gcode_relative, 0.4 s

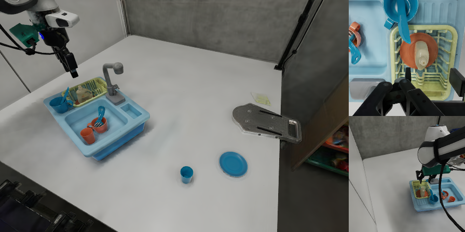R 598 236 209, -2 1 -100, 35 94 0, 58. Camera 213 -364 567, 65 28 -71, 40 -92 1

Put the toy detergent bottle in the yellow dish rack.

G91 G1 X0.2 Y0.3 Z0.6 A0.0 B0.0 C0.0 S57.1
